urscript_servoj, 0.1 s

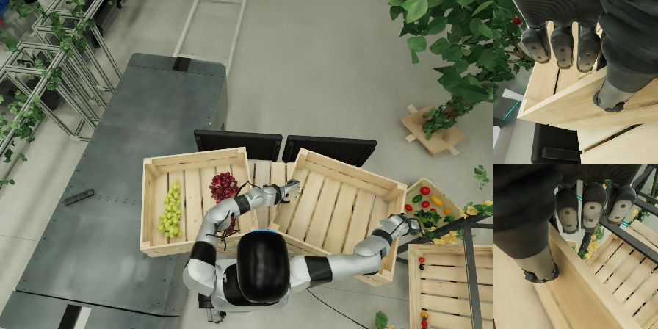R joints -82 -98 121 46 30 16 15, 177 -541 428, -3 3 -100, -46 89 4, 21, tips 9 -73 138, 10 -109 139, 14 -82 88, 27 -83 81, 44 -87 80. L joints -79 -1 -67 42 79 -20 -3, 346 -147 421, 55 8 -83, 0 -99 -10, 12, tips 10 85 133, 7 112 136, 12 85 87, 24 86 79, 40 92 76. Camera -87 26 1422, 48 -2 -88, -2 -100 1
servoj([-1.4320, -1.7034, 2.1168, 0.7953, 0.5293, 0.2763, 0.2690]) # right
rq_move(188) # right
set_thumb([0.009, -0.073, 0.138]) # right
set_index([0.010, -0.109, 0.139]) # right
set_middle([0.014, -0.082, 0.088]) # right
set_ring([0.027, -0.083, 0.081]) # right
set_little([0.044, -0.087, 0.080]) # right
servoj([-1.3868, -0.0125, -1.1692, 0.7307, 1.3854, -0.3540, -0.0509]) # left
rq_move(218) # left
set_thumb([0.010, 0.085, 0.133]) # left
set_index([0.007, 0.112, 0.136]) # left
set_middle([0.012, 0.085, 0.087]) # left
set_ring([0.024, 0.086, 0.079]) # left
set_little([0.040, 0.092, 0.076]) # left

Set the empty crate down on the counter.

servoj([-1.3441, -1.6683, 2.1126, 0.8295, 0.6267, 0.2278, 0.1954]) # right
rq_move(255) # right
set_index([0.010, -0.110, 0.139]) # right
servoj([-1.3829, -0.0544, -1.1837, 0.7915, 1.4290, -0.2834, -0.0330]) # left
rq_move(255) # left
